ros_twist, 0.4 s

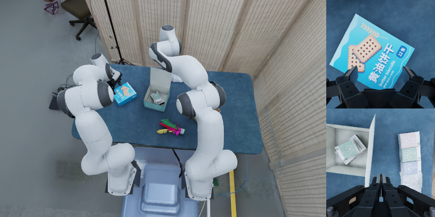R 667 7 250, -3 3 -100, 99 -11 -4, 1. L 562 358 113, -5 -19 -98, -93 36 -2, 75. Camera -180 -25 1255, 46 2 -89, 6 -100 0

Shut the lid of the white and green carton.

right_twist: {linear: {x: -0.089, y: 0.022, z: 0.002}, angular: {x: 0.00, y: 0.00, z: 0.00}}
right_gripper: {position: 0.000}
left_twist: {linear: {x: 0.010, y: 0.111, z: -0.016}, angular: {x: -0.07, y: 0.05, z: 0.35}}
left_gripper: {position: 0.075}
